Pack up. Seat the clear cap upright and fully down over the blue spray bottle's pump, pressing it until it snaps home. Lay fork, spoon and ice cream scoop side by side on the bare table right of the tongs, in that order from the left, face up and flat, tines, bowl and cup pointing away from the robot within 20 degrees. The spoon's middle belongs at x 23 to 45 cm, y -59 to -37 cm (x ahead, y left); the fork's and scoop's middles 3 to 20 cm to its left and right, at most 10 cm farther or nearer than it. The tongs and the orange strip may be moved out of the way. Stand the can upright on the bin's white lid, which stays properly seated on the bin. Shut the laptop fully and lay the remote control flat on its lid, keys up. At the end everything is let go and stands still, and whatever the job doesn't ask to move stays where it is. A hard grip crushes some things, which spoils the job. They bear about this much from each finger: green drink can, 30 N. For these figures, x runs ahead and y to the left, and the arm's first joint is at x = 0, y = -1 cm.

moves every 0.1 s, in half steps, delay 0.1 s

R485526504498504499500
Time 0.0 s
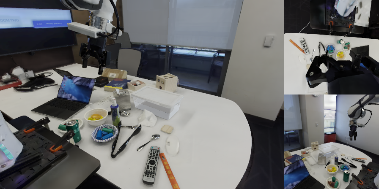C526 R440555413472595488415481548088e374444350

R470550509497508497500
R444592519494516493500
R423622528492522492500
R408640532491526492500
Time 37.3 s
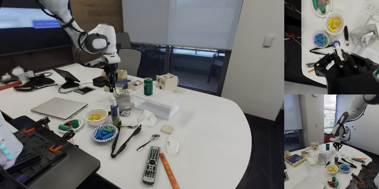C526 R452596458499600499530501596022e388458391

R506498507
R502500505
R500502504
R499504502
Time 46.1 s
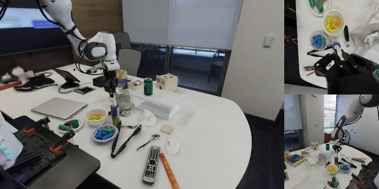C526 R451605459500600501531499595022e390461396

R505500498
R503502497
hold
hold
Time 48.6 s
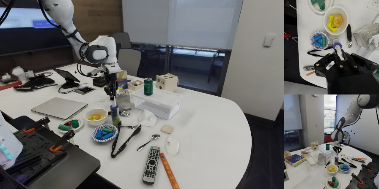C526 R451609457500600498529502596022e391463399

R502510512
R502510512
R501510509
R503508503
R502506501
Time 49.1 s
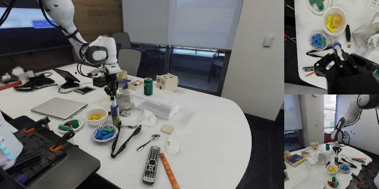C526 R451610459500600500530500595022e391464399

hold
R500496504
R498494504
R499494502
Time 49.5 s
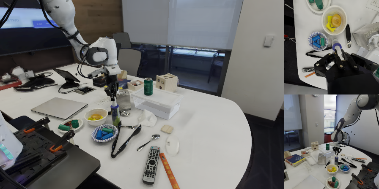C526 R452611459500600500530500595022e392465400

R498496499
R498496499
R498496499
R498496499
R498496499
R498496499
R498496499
R498496499
R498496499
R498496499
R499498497
R497498497
R497500497
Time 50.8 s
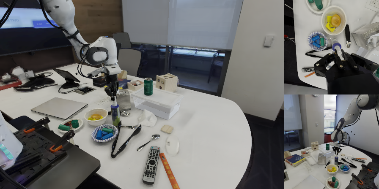C526 R452610459500600500530500595022e392464400

R496506494497500501490
R495512491
R492520488495500502490
R491526485493500501490
R491534485493500501490
R492540483493500501490
R492544483491500501490
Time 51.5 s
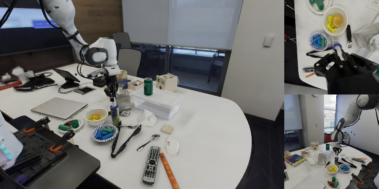C526 R451612457499600499530501595022e392465400

R492546483491500501490
R489554480491500501490
R487562475488500502490
R486570472488500502490
R484578467486500503490
R484580467486500503490
R484580467486500503490
R485582465486500503490
R483582464486500503490
R483582464486500503490
R483584464484500502490
R483584462484500502490
R483584462484500502490
R486572468486500503490
R490562474488500502490
R492550479491500501490
R496540485494500499490
R498530490
R500520496496500498490
R498520495
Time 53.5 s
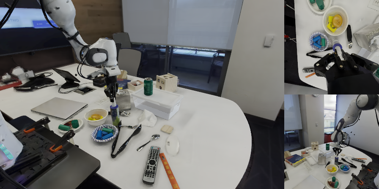C526 R451612458499600499530501595022e392465400

R499522493
R499522493
R499522493
R499522493
R499522493
R499522493
R499520493
R499520493496500498540
R499520493496500498540
R499520493496500498540
R501516498498500499538
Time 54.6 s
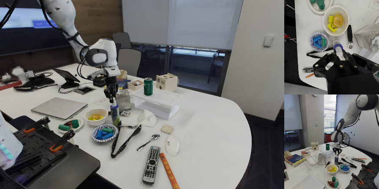C526 R450614457499600498530502595036e392466401

R505504504501500498530
R508496508501500498521
R508492508503502499512
R506492507
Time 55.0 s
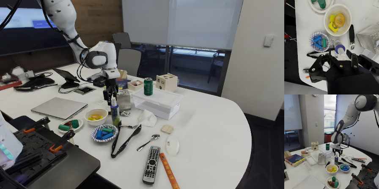C526 R450616456499600497530503595068e392467402

R505494504
R501494503
R499496502
hold
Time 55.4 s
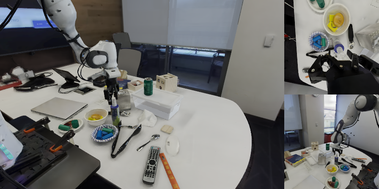C526 R451615457500600498530503595070e392467402

hold
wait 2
R496466498
R498434499
R519402471500508500500
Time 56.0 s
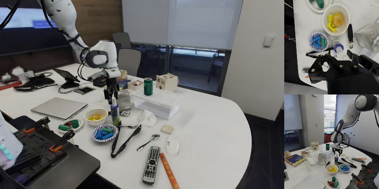C526 R451614458500600498530502595070e392466401

R537382440497514501500
R564406397497524501500
R581438363497530501500
R590470345497534501500
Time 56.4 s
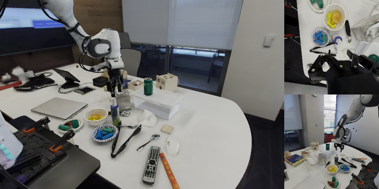C526 R459600452500600499538501592070e391460394

R595492340497536501500
R595498345497536501500
R596500352497536501500
R598498359499534502500
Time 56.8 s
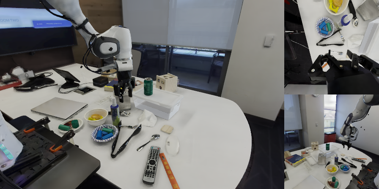C526 R476598428500600498557501582070e395457387

R599500362501534503500
R604504364501534503500
R610508365499534502500
R614524366499534502500
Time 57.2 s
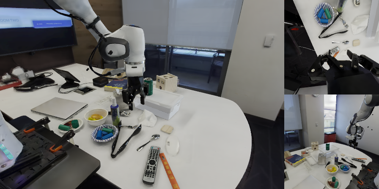C526 R490596406501600499573500569070e401458382

R615538369499536502500
R613566374498536504500
R609588377497538503500
R601618391497538503500
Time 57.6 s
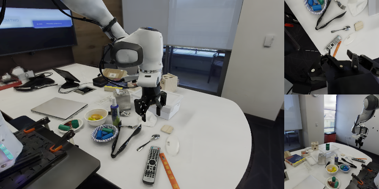C526 R506599386501600501586499551070e411464381

R593644405498538504500
R576658428498536504500
R566664443498534504500
R553640464497526501500
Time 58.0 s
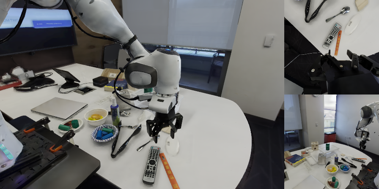C526 R517616370500600500595500532070e425477383

R542612479498520499500
R532572492499512497500
R524540499501508498500
R518520503
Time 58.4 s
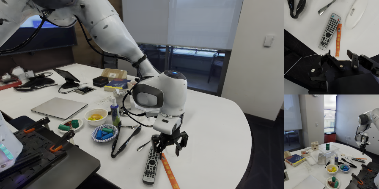C526 R521631366499600498597501522070e433489384

R514512504
R508512501
R504514500
R503514497
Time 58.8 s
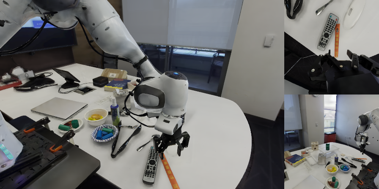C526 R523631367500600499598500521070e434491384

R503510497
R503506499
hold
hold
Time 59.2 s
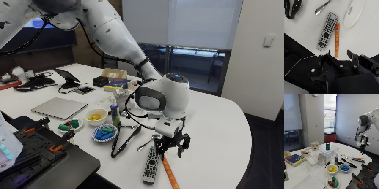C526 R523632366500600500598500520070e435491383

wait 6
R496500498
R496500498
R496500498
hold
hold
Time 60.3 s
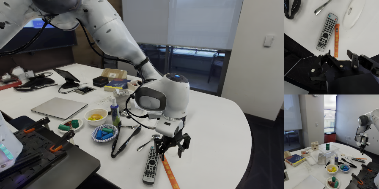C526 R523632367500600500598500521070e435492383

hold
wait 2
R501520503500498500480
R503542508500498500480
R506564511500498500483
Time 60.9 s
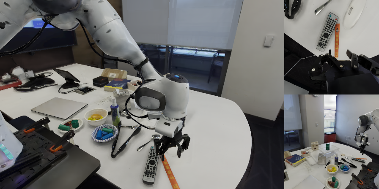C526 R523634367500600499598501521058e435493384

R511580516500498500492
R518578514
R521570511
R523560508505500498500
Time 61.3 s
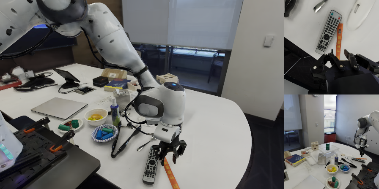C526 R521644368499600496597502523050e437499385

R522554505507502499500
R520548504508502497500
R520544504508502497500
R517536505508502497500
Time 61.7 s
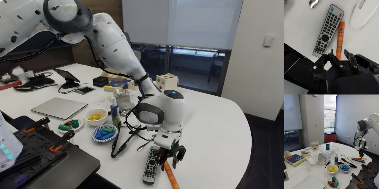C526 R522650368499600496597502523050e439504385

R515530506509500499500
R512524507509500499500
R512520507509500499500
R512516507507500499500
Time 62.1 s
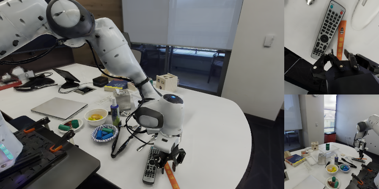C526 R522654368499600496597502523050e440507384

R515512506507500499500
R515510506508500497500
R513508506508500497500
R512508507507500499500
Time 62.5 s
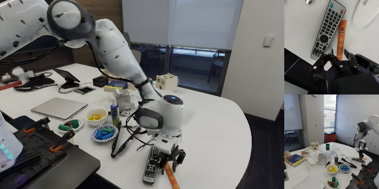C526 R522654368499600496597502523050e440508384

R510508507507500499500
R511506505507500499500
R508504501
R504502500
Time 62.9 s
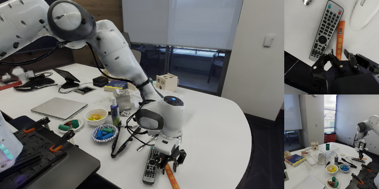C526 R523655369500600498598500522050e441508384

hold
hold
R496500505
R497500503
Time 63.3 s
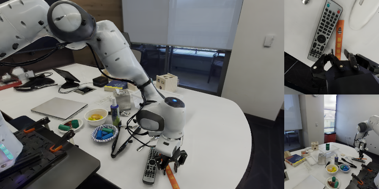C526 R524655369500600500598500522050e441509383

hold
hold
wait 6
R498498499499500502460
R498498499499500502460
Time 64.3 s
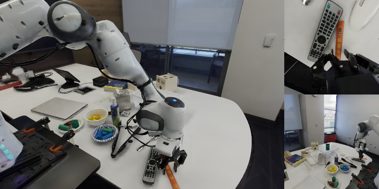C526 R523655369500600500597500522048e441509383

R499498497500500500460
R501498498498500499463
R501498498498500499472
R501498498498500499475
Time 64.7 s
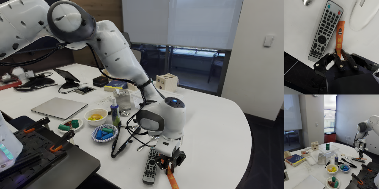C526 R523655369500600500597500522025e441509383

R500498500500500500475
R500498500500500500475
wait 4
R508488486
R518476473
R529432458500504500490
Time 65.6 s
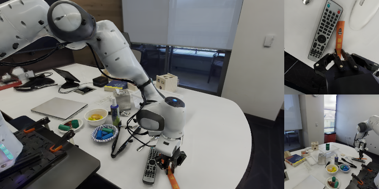C526 R524655368500600499597500522025e441508383

R537390450502506501490
R574394495504516502490
R604412542503526503480
R627452580501532503488
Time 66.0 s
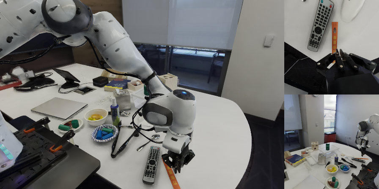C526 R531643363500600500598500517008e441505381

R640490595497534501500
R500500500500500500500
R500500500500500500500
R472502475
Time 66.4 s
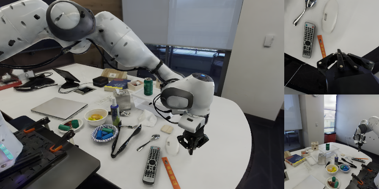C526 R546635375500600503600500506000e442510381

R477490477
R488484488
R492486494
R493490497
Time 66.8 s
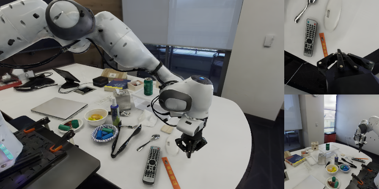C526 R543636373499600502600501507000e442509381

R494494498
R495498502
R497500503
hold
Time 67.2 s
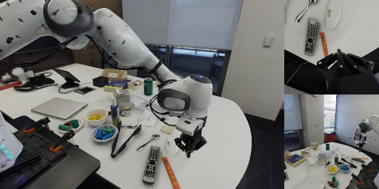C526 R542635372500600503600500507000e442507381

hold
R503500497
R503500497
R503500497
R503500497
hold
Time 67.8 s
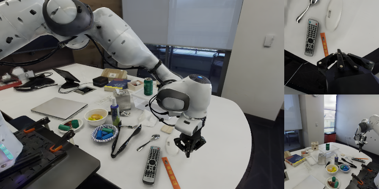C526 R542635372500600503600500507000e441506381

hold
R504500502
R504500502
R483508488500496500539
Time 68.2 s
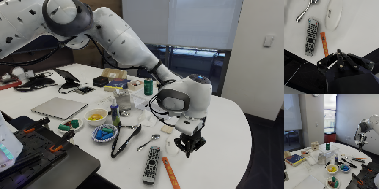C526 R542635372500600503600500507000e442506380

R463516475498490499539
R440526461498486499536
R424528454498484499527
R415528455498486499519
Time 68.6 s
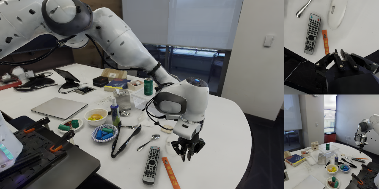C526 R539637368500600502599500513025e441505380

R414524457500486500510
R431522468501490498500
R448522480503494499500
R468522488
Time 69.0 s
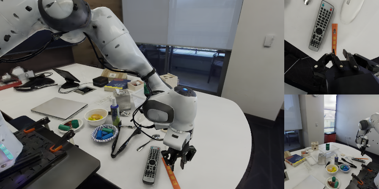C526 R529643363500600500598500521039e441502380

R481526494
R489530495
R494536493
R497542492
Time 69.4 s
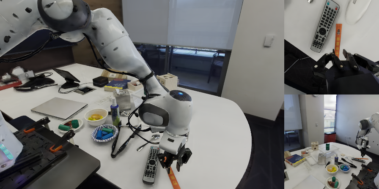C526 R526646363500600501597500523039e441502379

R498546488
R500542489
R505534489
R508528491
